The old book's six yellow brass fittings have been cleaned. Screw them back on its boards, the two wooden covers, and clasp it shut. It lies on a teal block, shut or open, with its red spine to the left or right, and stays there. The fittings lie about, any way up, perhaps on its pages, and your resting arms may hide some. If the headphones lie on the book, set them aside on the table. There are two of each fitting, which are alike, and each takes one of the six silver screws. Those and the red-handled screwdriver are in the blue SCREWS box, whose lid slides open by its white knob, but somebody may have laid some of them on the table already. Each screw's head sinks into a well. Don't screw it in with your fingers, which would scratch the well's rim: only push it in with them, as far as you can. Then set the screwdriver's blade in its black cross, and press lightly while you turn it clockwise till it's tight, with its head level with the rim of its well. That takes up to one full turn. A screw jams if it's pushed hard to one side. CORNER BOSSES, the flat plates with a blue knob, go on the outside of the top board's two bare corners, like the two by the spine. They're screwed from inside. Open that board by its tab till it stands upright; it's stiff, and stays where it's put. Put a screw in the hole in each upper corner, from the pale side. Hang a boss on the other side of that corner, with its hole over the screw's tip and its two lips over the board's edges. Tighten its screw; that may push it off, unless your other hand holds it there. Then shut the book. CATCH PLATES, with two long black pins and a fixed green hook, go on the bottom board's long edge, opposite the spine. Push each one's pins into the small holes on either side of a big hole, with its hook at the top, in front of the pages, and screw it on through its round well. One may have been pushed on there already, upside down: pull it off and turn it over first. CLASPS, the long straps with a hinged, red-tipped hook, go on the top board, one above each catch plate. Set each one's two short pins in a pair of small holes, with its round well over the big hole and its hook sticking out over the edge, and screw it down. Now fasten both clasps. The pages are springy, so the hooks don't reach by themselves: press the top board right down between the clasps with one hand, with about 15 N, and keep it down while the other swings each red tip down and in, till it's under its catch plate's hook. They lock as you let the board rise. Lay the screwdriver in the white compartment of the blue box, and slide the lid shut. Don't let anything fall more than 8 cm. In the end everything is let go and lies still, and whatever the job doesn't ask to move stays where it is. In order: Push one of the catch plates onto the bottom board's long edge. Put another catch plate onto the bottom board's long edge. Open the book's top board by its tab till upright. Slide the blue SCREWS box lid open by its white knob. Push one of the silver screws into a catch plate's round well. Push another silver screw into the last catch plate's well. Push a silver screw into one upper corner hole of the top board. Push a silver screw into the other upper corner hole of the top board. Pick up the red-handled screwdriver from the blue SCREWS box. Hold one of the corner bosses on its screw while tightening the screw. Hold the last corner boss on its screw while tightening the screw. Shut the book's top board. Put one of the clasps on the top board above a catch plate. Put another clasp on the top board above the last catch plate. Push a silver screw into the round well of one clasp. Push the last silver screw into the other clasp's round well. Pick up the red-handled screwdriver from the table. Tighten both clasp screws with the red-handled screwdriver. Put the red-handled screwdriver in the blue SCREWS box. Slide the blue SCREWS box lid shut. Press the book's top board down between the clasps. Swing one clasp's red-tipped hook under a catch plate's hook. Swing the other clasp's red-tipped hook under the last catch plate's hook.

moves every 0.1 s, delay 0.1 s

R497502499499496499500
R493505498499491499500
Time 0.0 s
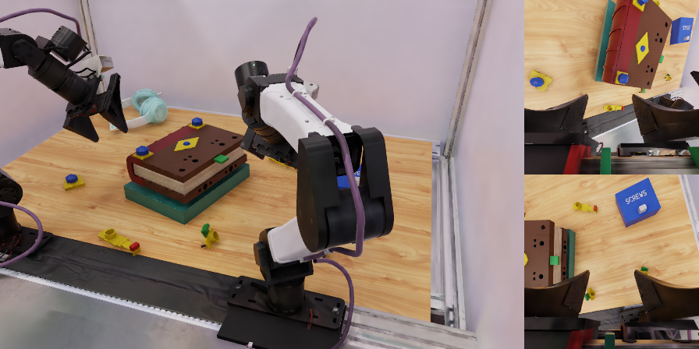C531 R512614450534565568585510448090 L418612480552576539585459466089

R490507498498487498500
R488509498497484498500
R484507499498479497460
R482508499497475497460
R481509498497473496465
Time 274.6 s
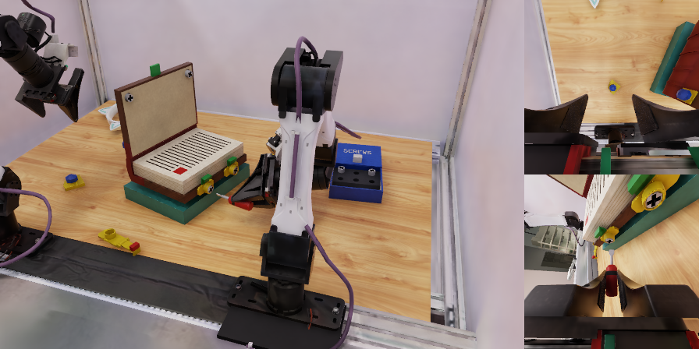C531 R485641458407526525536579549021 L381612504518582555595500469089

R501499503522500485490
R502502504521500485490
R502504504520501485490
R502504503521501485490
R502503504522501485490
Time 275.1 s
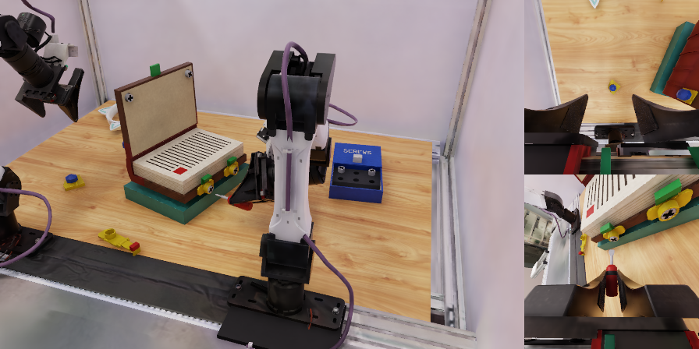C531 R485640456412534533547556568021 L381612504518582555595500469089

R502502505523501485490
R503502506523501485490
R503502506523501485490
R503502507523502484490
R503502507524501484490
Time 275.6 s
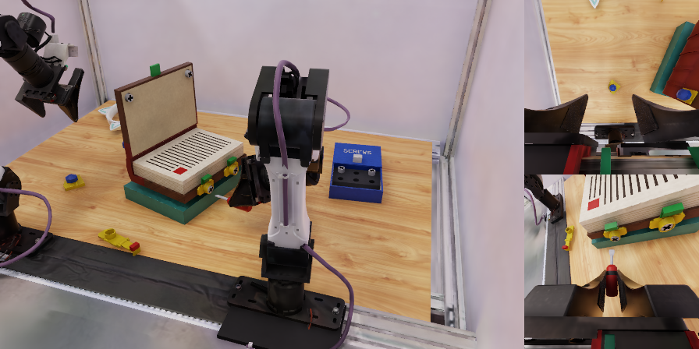C531 R484640456419540543555525580021 L381612504518582555595500469089

R504501507524502484490
R505501508524502484490
R505501508524502483490
R505500508525502483490
R505500509525502483490
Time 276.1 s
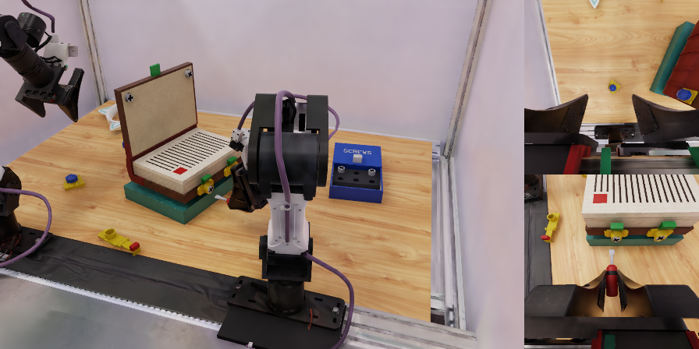C531 R484640455426541553555493583021 L381612504518582555595500469089

R506500509525503483490
R506499509525503484490
R507498509525503484490
R507496510526504484490
R507495510526504483490
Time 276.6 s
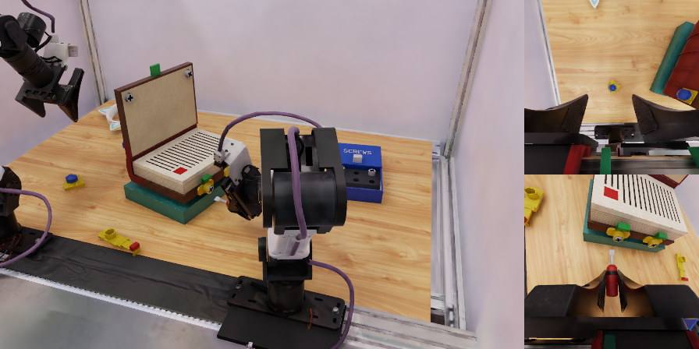C531 R483641455432538562551465578021 L381612504518582555595500469089

R504493513520504488490
R503490517514505493490
R503488519509505497490
R500491516506504498490
R497489514505503500490
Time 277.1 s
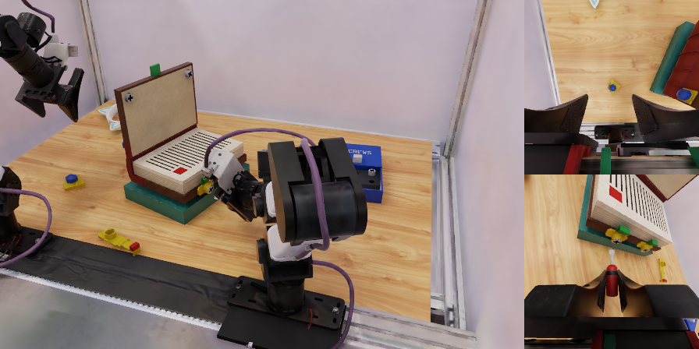C531 R483642456436537568547449572021 L381612504518582555595500469089

R496487514506502500490
R497485514506502501490
R500485514506503501490
R500483514506503502490
R499483514506502502490
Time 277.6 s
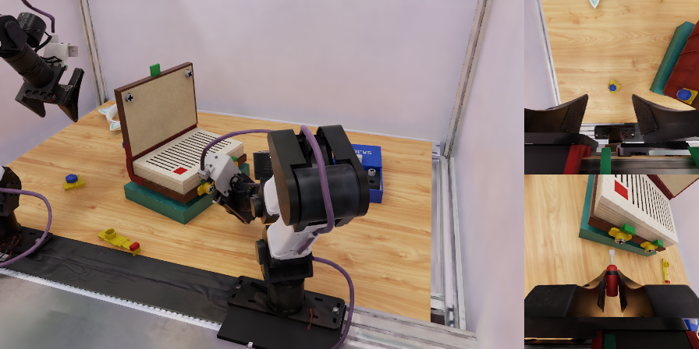C531 R482643456436538567546449573021 L381612504518582555595500469089

R499484513506502502490
R499485513506502502490
R499484513506502502490
R499485512506502502490
R499486511505502501490
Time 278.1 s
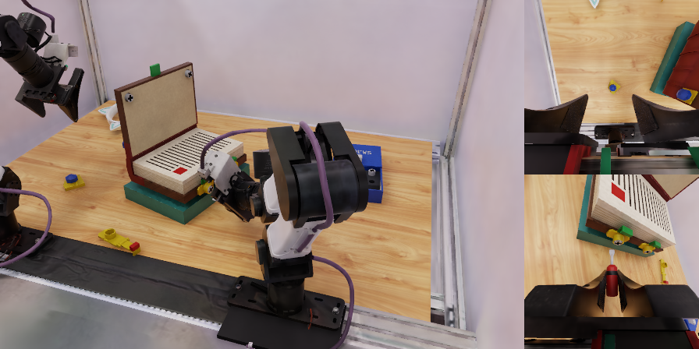C531 R481641458436536568546448571021 L381612504518582555595500469089

R499490508504502501490
R499495505
hold
hold
hold
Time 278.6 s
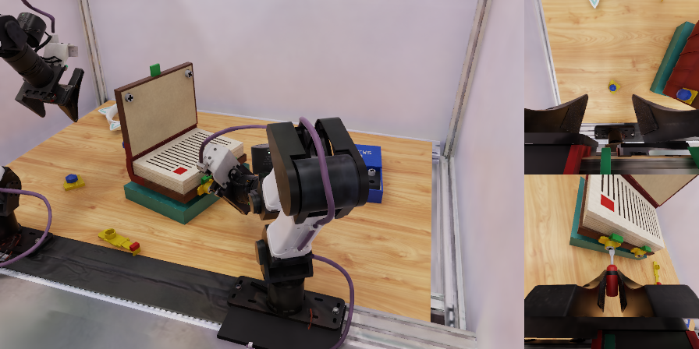C531 R481639460437533571548445568021 L381612504518582555595500469089

hold
R499502499
R499502500
R499502500
hold
hold
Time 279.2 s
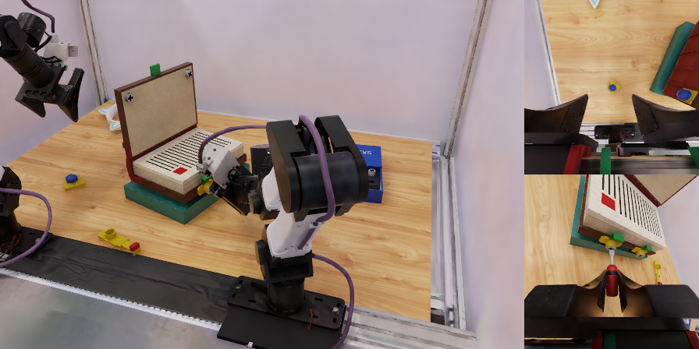C531 R481639460437534570548446569021 L381612504518582555595500469089

R499498501
hold
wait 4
R504504495499500499490
R507508491
R508510489498499499490
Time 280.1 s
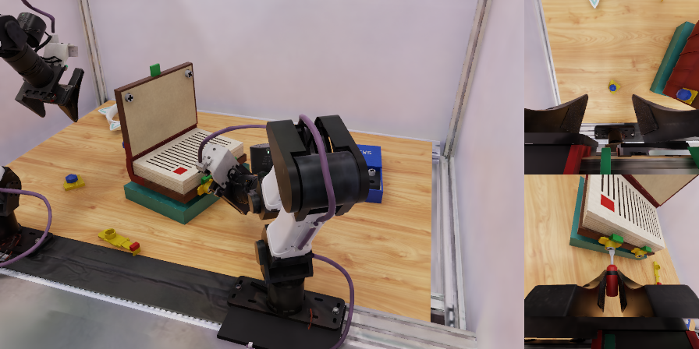C531 R481638460437533571548445568021 L381612504518582555595500469089

R505513488496499499490
R501517488494498499490
R497515491495498499490
R495510494496498499490
R497509495497499499490
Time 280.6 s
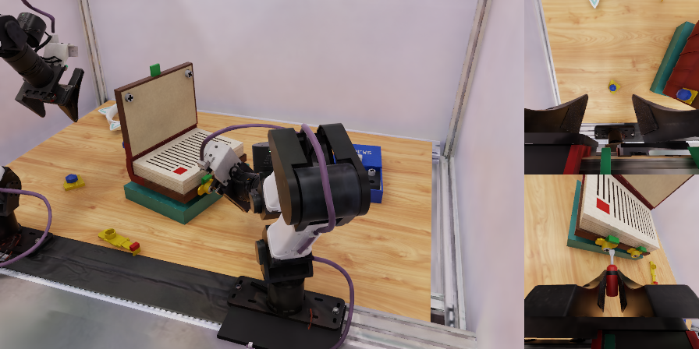C531 R481638460437532571549445568021 L381612504518582555595500469089

R499506497
R501505498
R501505498
R500505498
R500505498
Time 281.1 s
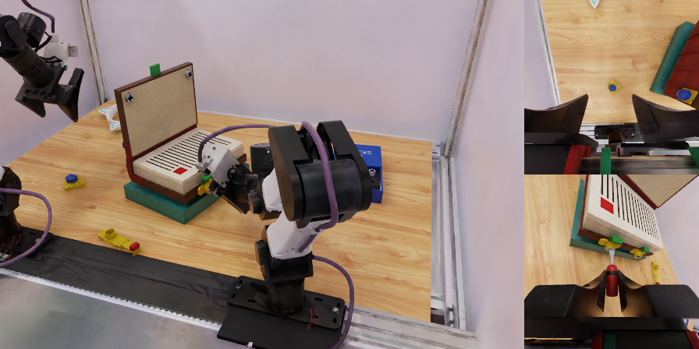C531 R481638460437532571548445568021 L381612504518582555595500469089

R499504498
R500504498
R500503498
R500503499
R499503499
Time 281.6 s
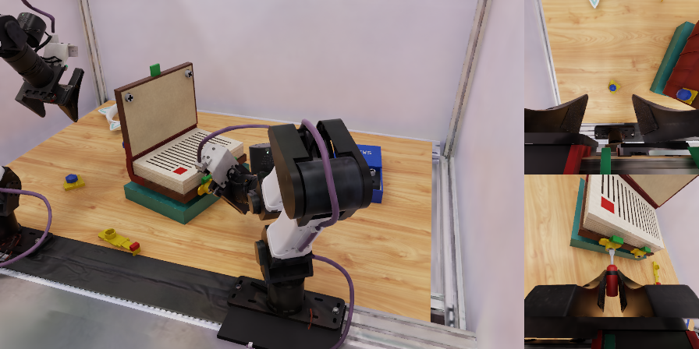C531 R480638460437533571548445568021 L381612504518582555595500469089

R499503499
R499502499
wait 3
R500502499
R500502499
R500502498
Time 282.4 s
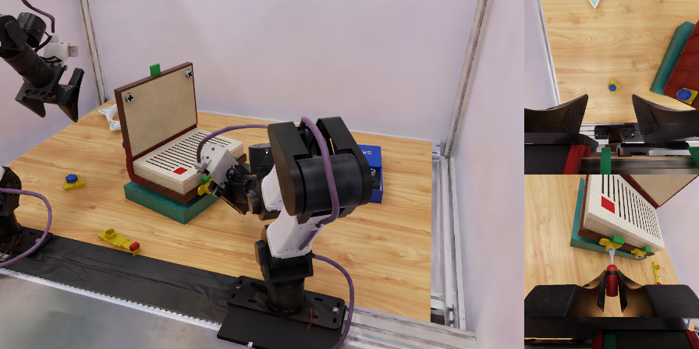C531 R480639460437533571548445568021 L381612504518582555595500469089

hold
hold
hold
hold
hold
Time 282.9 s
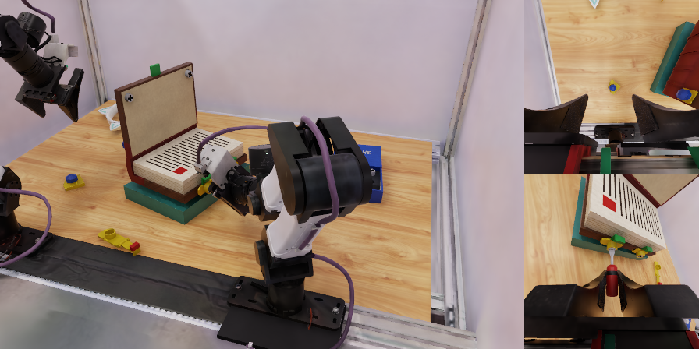C531 R480639460437533571548445569021 L381612504518582555595500469089

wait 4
R500501500
hold
R499501500
hold
R498500501
R498500503
